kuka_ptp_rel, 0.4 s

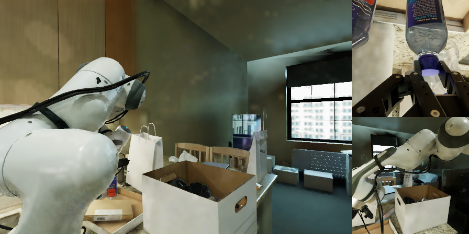R joints 24 45 30 -97 33 155 -88, 437 624 185, -16 61 -78, -97 -24 2, 30. Camera -101 -350 510, 81 59 0, 59 -81 -1

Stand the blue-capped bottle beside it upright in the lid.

PTP_REL {A1 -0.01, A2 1.21, A3 0.12, A4 0.41, A5 -0.06, A6 0.48, A7 -0.67}
GRIP(0.1)
